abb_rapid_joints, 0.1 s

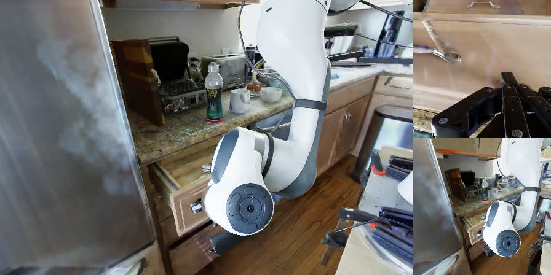R joints 18 47 33 -117 -95 109 138, 469 317 -99, 63 -43 -65, 41 89 -20, 0. Camera 152 650 340, 61 -65 -46, -74 -67 -4
MoveAbsJ [18.3,47.5,33.0,-117.0,-95.1,108.7,137.8], vmax, fine, tool0;
g_MoveTo 0.4;

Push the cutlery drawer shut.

MoveAbsJ [20.1,49.2,27.7,-111.7,-98.4,110.0,136.3], vmax, fine, tool0;
g_MoveTo 0.9;
